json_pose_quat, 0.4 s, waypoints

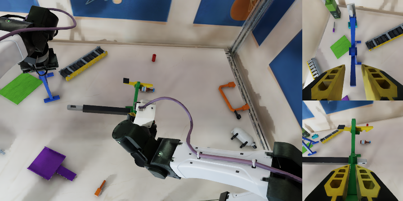R 302 -46 119, 87 7 -48, -1 -98 -17, 10. L 466 269 170, 42 32 -85, 35 -92 -18, 34. Camera -1 -2 699, 53 -14 -84, -8 -99 12
{"right": {"position": [0.302, -0.046, 0.119], "rotation": [0.071, -0.859, 0.050, -0.505], "gripper": 0.010}, "left": {"position": [0.466, 0.269, 0.170], "rotation": [0.132, -0.949, -0.150, -0.244], "gripper": 0.034}}

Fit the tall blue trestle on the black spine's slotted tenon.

{"right": {"rotation": [0.072, -0.859, 0.051, -0.505], "gripper": 0.000}, "left": {"position": [0.474, 0.277, 0.146], "rotation": [0.127, -0.952, -0.145, -0.238]}}
